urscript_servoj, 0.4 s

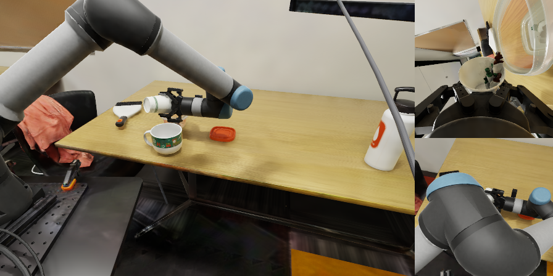R joints -239 -33 70 -42 -42 -68, 535 -284 137, 30 95 -7, -32 3 -95, 77. Camera -357 -517 518, 85 4 -52, 4 -100 0
servoj([-4.1797, -0.5779, 1.2183, -0.7393, -0.7382, -1.1811])
rq_move(24)

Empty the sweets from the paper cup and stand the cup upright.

servoj([-4.1741, -0.5349, 1.1580, -0.6522, -0.7367, -1.1275])
